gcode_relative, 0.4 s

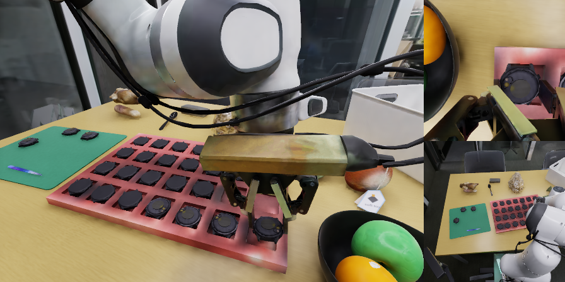R 409 -311 49, -7 -16 -98, -17 98 -14, 46. Camera 156 -345 330, 78 41 -47, 46 -89 -2

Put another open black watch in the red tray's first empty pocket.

G91 G1 X0.2 Y0.4 Z-0.5 A0.0 B0.0 C0.0 S6.0
